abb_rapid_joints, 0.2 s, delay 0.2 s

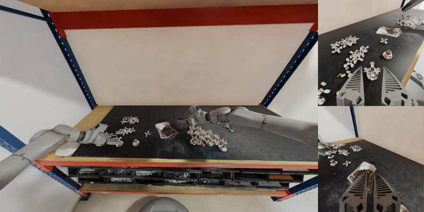R joints 6 -69 -76 -101 64 -18 18, 648 -126 152, 53 63 -57, 76 -64 0, 22. L joints 65 62 -11 -94 -25 28 -55, 512 379 66, 47 -47 -74, -71 -71 0, 75. Base. Camera 59 26 665, 85 3 -53, 2 -100 -2
T_ROB_R: MoveAbsJ [5.8,-69.4,-75.6,-101.4,64.2,-18.5,17.6], vmax, fine, tool0;
T_ROB_R: g_MoveTo 21.6;
T_ROB_L: MoveAbsJ [65.3,61.7,-10.5,-94.3,-24.9,27.8,-54.6], vmax, fine, tool0;
T_ROB_L: g_MoveTo 75.0;
Set_base [0.0,0.0,0.0];

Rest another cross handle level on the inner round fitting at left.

T_ROB_R: g_MoveTo 22.9;
T_ROB_L: MoveAbsJ [66.8,62.3,-13.3,-95.7,-25.4,28.8,-55.1], vmax, fine, tool0;
T_ROB_L: g_MoveTo 76.0;
